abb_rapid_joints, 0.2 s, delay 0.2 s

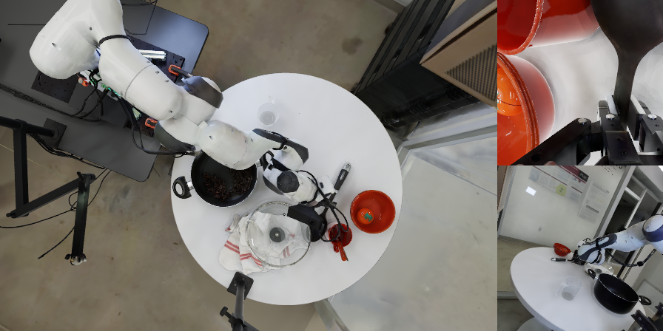R joints -18 94 13 -47 -8 177 -102, 833 -150 27, 61 -3 -79, -79 2 -61, 14. Camera 517 -188 1333, -2 5 -100, 93 37 0
MoveAbsJ [-17.6,94.5,12.5,-46.8,-8.1,177.4,-102.3], vmax, fine, tool0;
g_MoveTo 13.8;

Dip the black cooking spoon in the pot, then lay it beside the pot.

MoveAbsJ [-15.8,93.3,10.8,-48.8,-7.4,178.3,-100.5], vmax, fine, tool0;
g_MoveTo 0.0;
